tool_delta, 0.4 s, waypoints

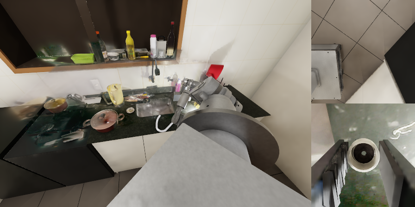R 251 736 817, 0 99 13, 100 0 0, 24. L -715 568 -131, -2 100 -1, -72 0 69, 96. Base. Head -48 41. Camera 799, 0 66 75, 100 0 0

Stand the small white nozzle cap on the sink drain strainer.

R480351484502501480496 L500500500 B500500500 E501500
